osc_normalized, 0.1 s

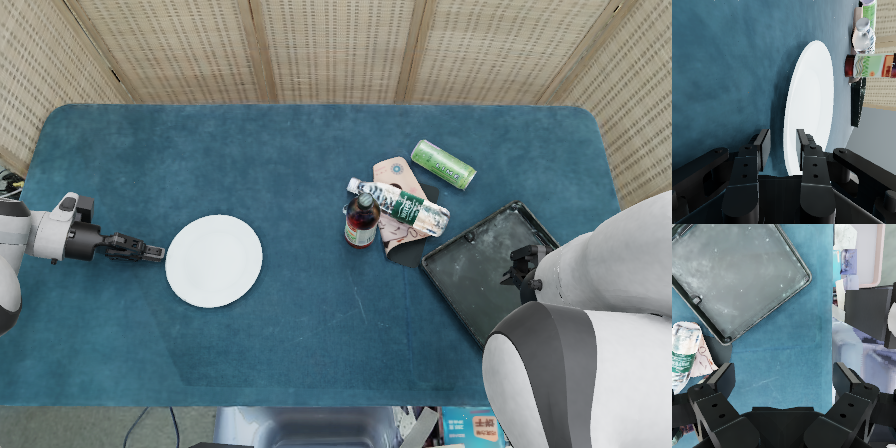R 335 -246 312, 0 2 -100, -100 0 0, 85. L 466 386 27, 1 -87 -48, 1 -48 87, 25. Camera 235 -14 867, 36 2 -93, 7 -100 1

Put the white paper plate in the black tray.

[0.000, 0.000, 0.000, 0.000, 0.000, 0.000, -1.00, 0.000, -0.004, 0.001, 0.000, 0.000, 0.000, 0.41]
